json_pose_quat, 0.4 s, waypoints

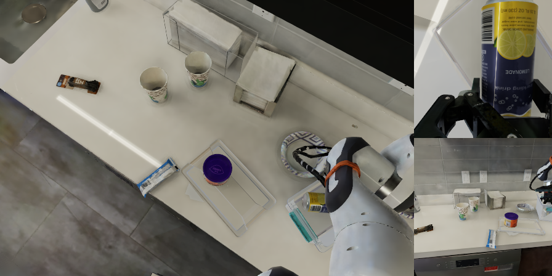R 544 -227 35, -27 8 -96, 94 25 -25, 65. Camera 298 95 959, 31 11 -94, 35 -94 1
{"arm": {"position": [0.544, -0.227, 0.035], "rotation": [0.134, -0.610, -0.779, 0.052], "gripper": 0.065}}

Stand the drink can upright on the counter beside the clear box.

{"arm": {"gripper": 0.021}}
